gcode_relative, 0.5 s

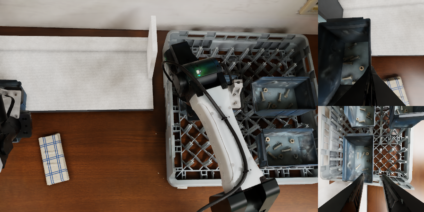R 404 -201 219, 12 -42 -90, -99 -1 -13, 40. L 415 311 93, 55 6 -83, 2 -100 -6, 2. Camera 150 9 953, 32 -11 -94, -4 -99 10

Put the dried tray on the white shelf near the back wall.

T1 G91 G1 X0.0 Y0.0 Z0.0 A0.0 B0.0 C0.0 S41.2
T2 G91 G1 X5.7 Y3.3 Z-11.4 A0.1 B0.1 C0.5 S0.0
